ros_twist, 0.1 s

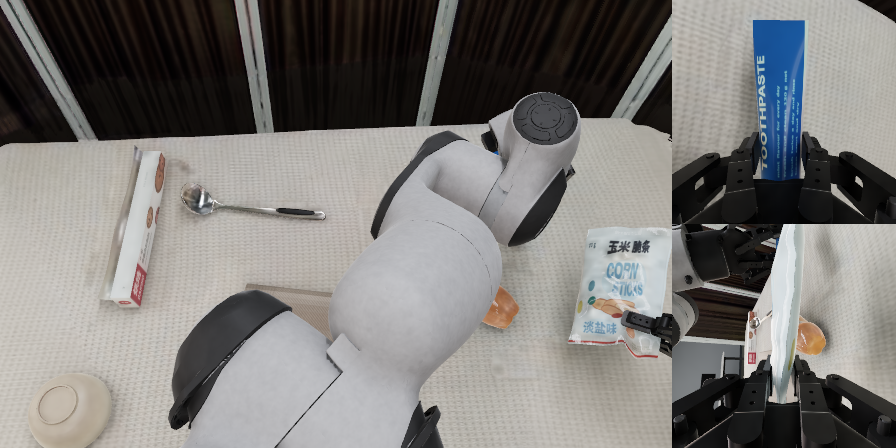R 373 -426 150, 54 77 -35, -5 -38 -92, 16. L 617 -342 107, 27 -28 -92, 20 -92 34, 35. Camera 123 5 878, 51 -3 -86, -5 -100 0

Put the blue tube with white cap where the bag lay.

right_twist: {linear: {x: 0.000, y: 0.000, z: 0.000}, angular: {x: 0.00, y: 0.00, z: 0.00}}
right_gripper: {position: 0.016}
left_twist: {linear: {x: 0.005, y: -0.020, z: -0.052}, angular: {x: -0.02, y: -0.01, z: 0.05}}
left_gripper: {position: 0.015}
